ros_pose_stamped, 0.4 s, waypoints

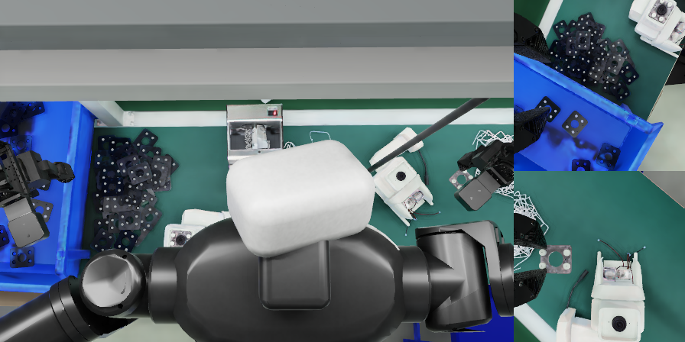R 215 -438 138, 1 0 -100, 75 66 1, 27. L 178 451 262, 0 1 -100, -41 91 1, 59. Camera 43 42 1270, 16 0 -99, -1 -100 0
right_pose: {position: {x: 0.2151, y: -0.4383, z: 0.1383}, orientation: {x: 0.413, y: 0.911, z: 0.002, w: 0.005}}
right_gripper: {position: 0.0270}
left_pose: {position: {x: 0.1776, y: 0.4508, z: 0.2624}, orientation: {x: 0.211, y: -0.977, z: -0.004, w: 0.001}}
left_gripper: {position: 0.0590}

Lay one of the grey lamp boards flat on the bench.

right_pose: {position: {x: 0.2117, y: -0.4587, z: 0.0428}, orientation: {x: 0.419, y: 0.908, z: -0.004, w: 0.021}}
right_gripper: {position: 0.0206}
left_pose: {position: {x: 0.2061, y: 0.3661, z: 0.2518}, orientation: {x: -0.080, y: -0.997, z: -0.001, w: -0.002}}
left_gripper: {position: 0.0603}
